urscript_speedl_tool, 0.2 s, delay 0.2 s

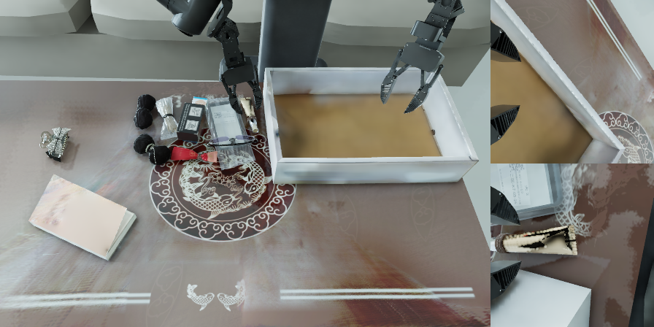R 34 827 717, 26 92 -29, 96 -22 18, 41. L 381 672 599, -30 81 -50, -76 11 64, 50. Camera 864, 3 84 54, 100 -3 0

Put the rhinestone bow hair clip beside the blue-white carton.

speedl(in_tool([-0.115, -0.176, -0.148, -0.20, -0.30, 1.28]), a=5) # right
rq_move(34) # right
speedl(in_tool([0.000, 0.000, 0.000, 0.00, 0.00, 0.00]), a=5) # left
rq_move(118) # left
